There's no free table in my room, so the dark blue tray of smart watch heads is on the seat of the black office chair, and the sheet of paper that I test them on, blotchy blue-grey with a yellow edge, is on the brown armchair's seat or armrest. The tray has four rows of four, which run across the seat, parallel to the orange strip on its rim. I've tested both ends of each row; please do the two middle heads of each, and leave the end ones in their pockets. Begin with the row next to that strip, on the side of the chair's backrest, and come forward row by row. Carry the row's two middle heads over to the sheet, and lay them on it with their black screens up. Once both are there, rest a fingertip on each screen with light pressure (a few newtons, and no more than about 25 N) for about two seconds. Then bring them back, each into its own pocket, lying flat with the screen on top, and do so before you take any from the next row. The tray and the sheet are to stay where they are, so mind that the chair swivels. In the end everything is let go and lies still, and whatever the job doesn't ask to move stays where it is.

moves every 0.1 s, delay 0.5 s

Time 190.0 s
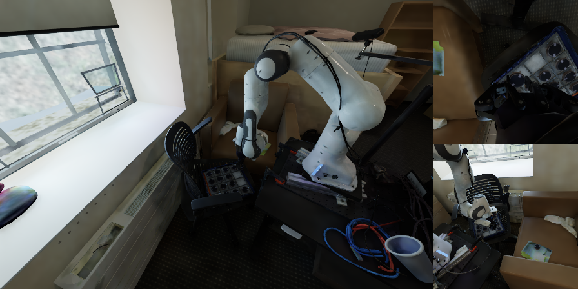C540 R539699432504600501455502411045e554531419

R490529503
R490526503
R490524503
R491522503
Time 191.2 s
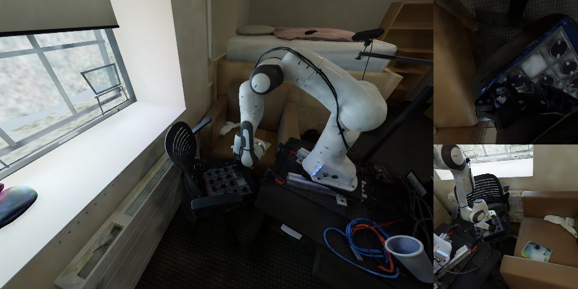C540 R537710428504600501455503411045e549542417

R497505500
R499502501
hold
R501497501
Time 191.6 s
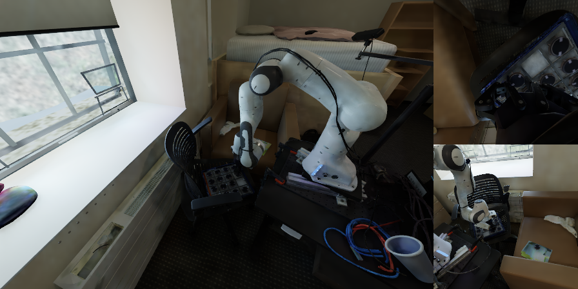C540 R536711429504600501454503411045e549543417

R501497500
R501497499
R501497499
R501497499
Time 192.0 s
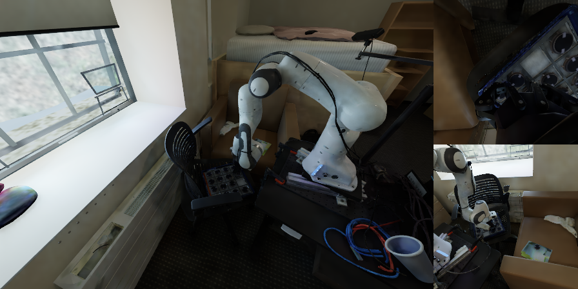C540 R535714429503600501453502412045e549545417

R501497499
R501497499
R501497499
R501497499500500499535
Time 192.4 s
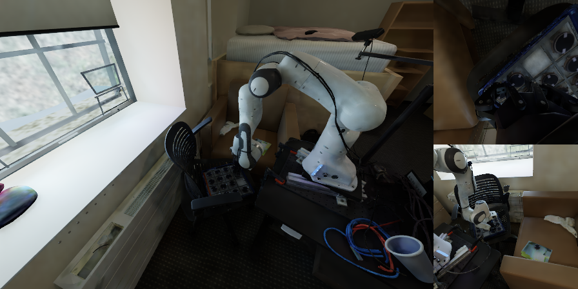C540 R535714429503600501454502411045e549546418

R501497499500500499535
R501494499500500499534
R501491499500500499525
R502484500500500498516
R503478501500500498506
R510472514
R518469527
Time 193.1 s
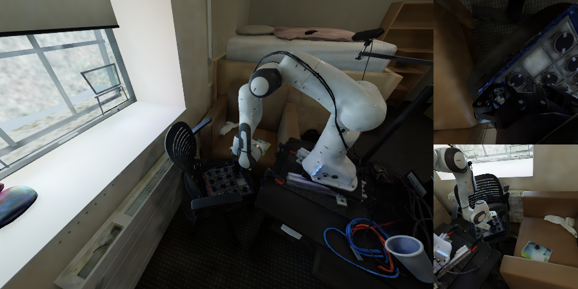C540 R534714429502600501454502411059e549545418

R532472550
R542476567499500499500
R550484579
R553490583
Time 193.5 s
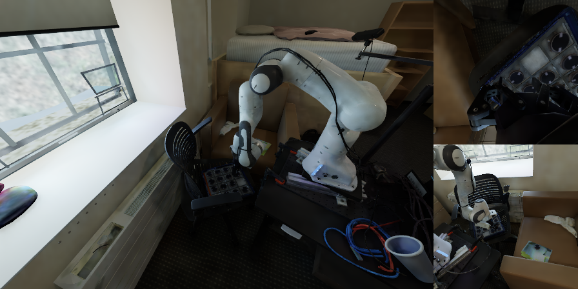C540 R534710430502600501454502411079e550542418

R552496584
R547500584498498501500
R543503585
R542504585
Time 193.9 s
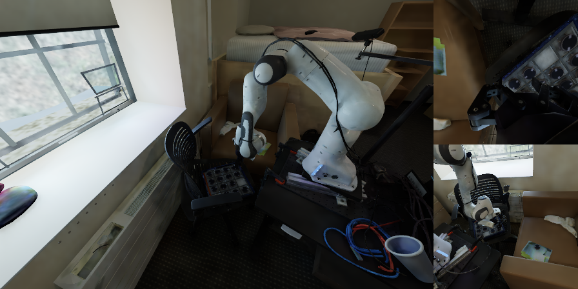C540 R541702443503600502453503412079e557535424

R541507585499498501500
R539510585
R539518585499498502500
R539527585
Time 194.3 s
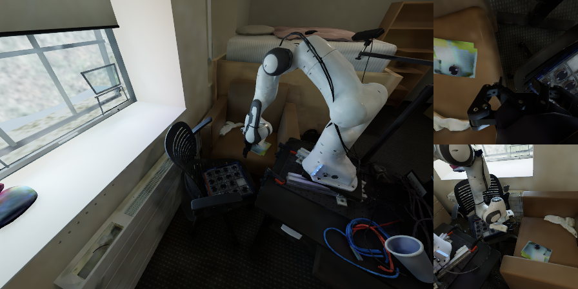C540 R557699469502600502452503412079e573532440

R535541578
R531553571
R520563553
R511569539
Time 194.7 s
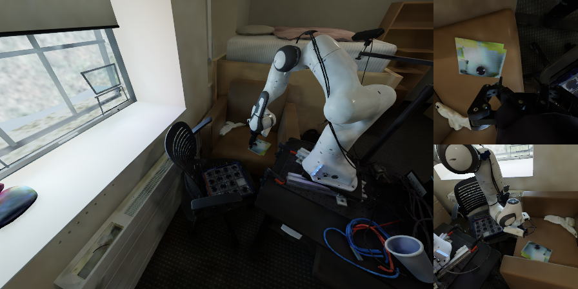C540 R571697494502600501452502412079e590533450

R503564524
R499557515
R498545511
R499535509
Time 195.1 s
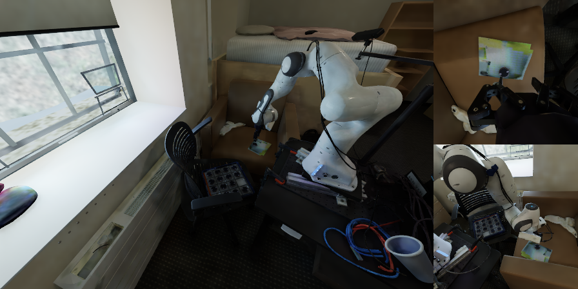C540 R583702515500600500452500412079e603543456

R500524508
R501517506
R501514504
R501512503
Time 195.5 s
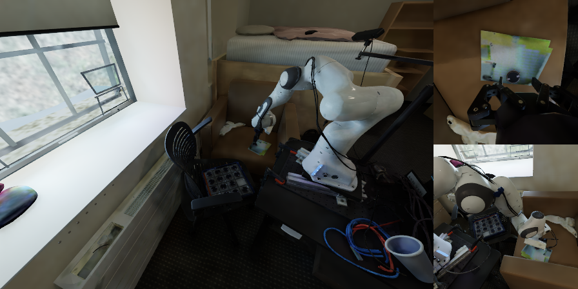C540 R585716521499600500453500412079e606559457

R502512501
R502512501
R502511501
R501508502
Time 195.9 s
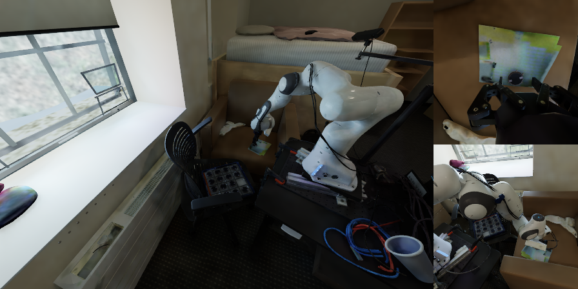C540 R585720523499600501453500412079e606565457

R501505502
R500501502
R500498501
R500497500
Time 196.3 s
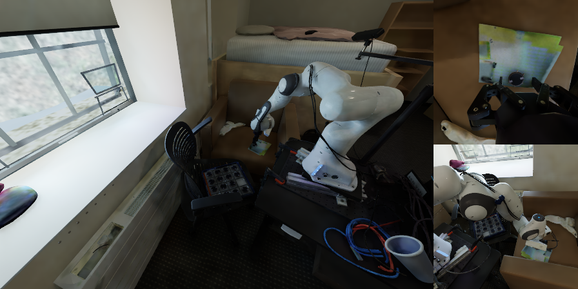C540 R585722523500600500454500411079e606566457

R499497499
R500498498
R500498498
R500498498
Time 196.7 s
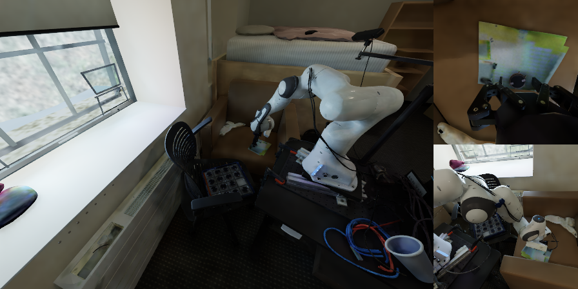C540 R585724523500600501455501411079e606569456

R500498498
R500498498
R500498498
R500498498500500500460
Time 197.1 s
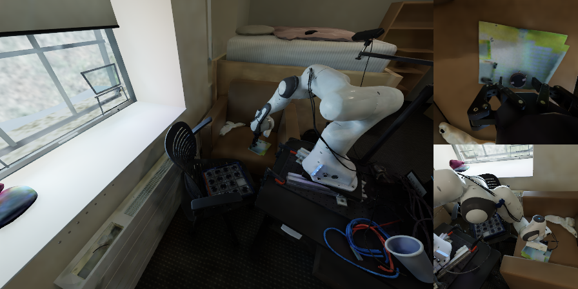C540 R585724524500600501454501411079e606569456

R500498498500500500460
R500498498500500500460
R500498499500500500460
R500498499500500500471
R500498500500500500480
R500495500500500500481
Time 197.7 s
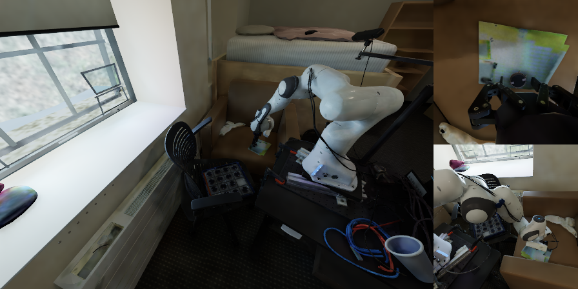C540 R585724524500600501454501411071e606569456

R500493500500500500481
R499485500500500500481
R499479500
R497465494
